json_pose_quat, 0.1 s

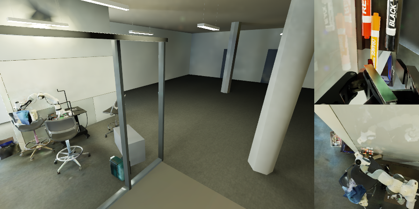R 700 -277 169, 4 -36 -93, -6 93 -36, 37. Camera 822 4220 1611, -68 -65 -35, -69 72 0
{"arm": {"position": [0.700, -0.277, 0.169], "rotation": [0.013, -0.031, 0.983, -0.183], "gripper": 0.037}}

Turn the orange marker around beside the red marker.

{"arm": {"position": [0.713, -0.283, 0.166], "rotation": [0.001, -0.016, 0.979, -0.205], "gripper": 0.036}}
